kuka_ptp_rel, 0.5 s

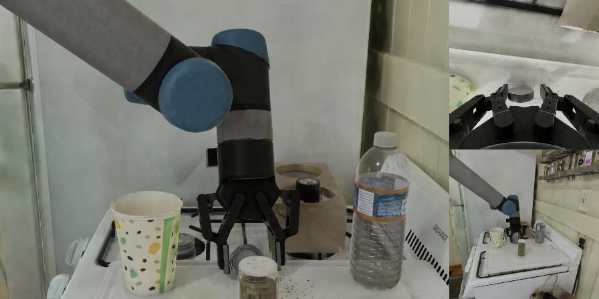R joints -177 -71 109 -124 -112 -81, 532 68 91, -4 -37 -93, 100 -9 0, 58. Camera 347 -569 429, 22 94 -27, 97 -23 0

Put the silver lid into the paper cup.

PTP_REL {A1 -1.47, A2 -3.27, A3 -4.47, A4 9.29, A5 2.83, A6 10.84}
GRIP(57.6)
